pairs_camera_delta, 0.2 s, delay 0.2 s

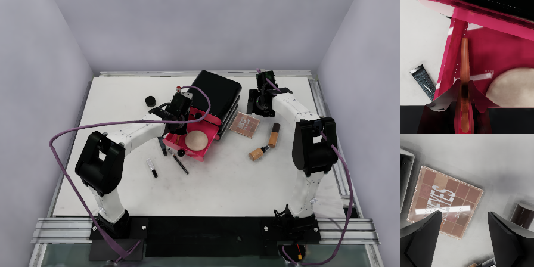R 244 -89 1067, 2 -2 100, 99 11 -2, 56. L -81 -19 1016, 10 -7 99, 98 19 -9, 10. Camera 959, -2 -51 -86

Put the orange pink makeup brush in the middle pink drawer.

R: position x=+0 y=+0 z=+0 rotation rx=+0.0 ry=+0.1 rz=+0.0 grip=-1 | L: position x=+6 y=+2 z=-1 rotation rx=-0.3 ry=+1.4 rz=+0.9 grip=-10
